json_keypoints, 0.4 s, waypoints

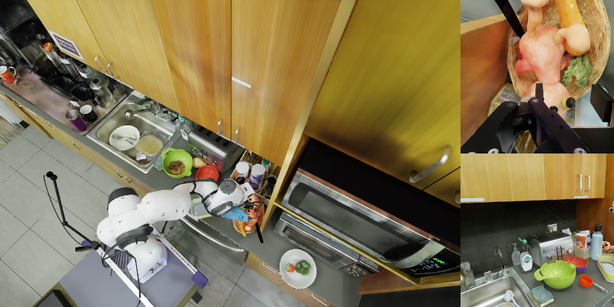R 471 -250 183, 21 -15 -97, -38 90 -22, 54. Camera 65 -488 1566, 38 32 -87, 63 -77 0
{"arm": {"points": [446.5, -231.7, 299.0, 485.1, -283.1, 191.2, 457.4, -216.9, 174.8]}}

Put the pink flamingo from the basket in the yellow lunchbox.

{"arm": {"points": [456.5, -235.6, 294.1, 503.0, -294.2, 191.4, 464.5, -223.6, 167.8]}}
